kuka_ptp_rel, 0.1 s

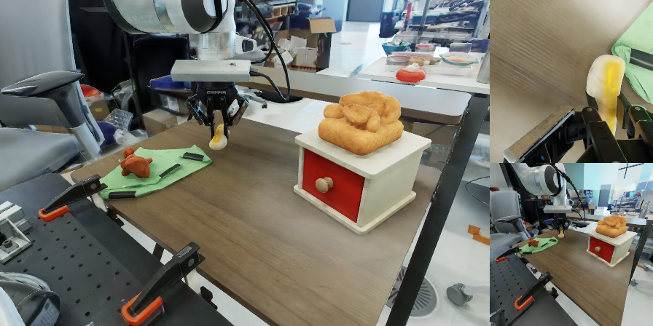R joints -6 40 15 -108 -17 146 -20, 610 111 44, -3 2 -100, -64 76 3, 24. Camera 233 -353 325, 60 62 -51, 69 -72 -5

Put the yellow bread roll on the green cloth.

PTP_REL {A1 0.53, A2 -1.52, A3 0.09, A4 -2.61, A5 0.00, A6 1.11, A7 1.02}
GRIP(0.1)
